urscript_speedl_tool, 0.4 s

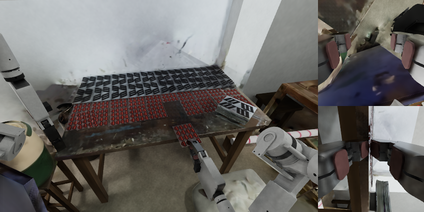R 170 692 521, -25 3 97, 2 -100 4, 17. L -434 512 392, 2 100 -6, 74 -5 -67, 102. Base. Camera 698, 0 64 77, 100 0 0

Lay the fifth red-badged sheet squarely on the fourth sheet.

speedl(in_tool([0.003, 0.092, 0.013, 0.00, 0.00, 0.00]), a=5) # right
rq_move(211) # right
speedl(in_tool([0.000, 0.000, 0.000, 0.00, 0.00, 0.00]), a=5) # left
rq_move(0) # left
set_base([0.000, 0.000, 0.000])
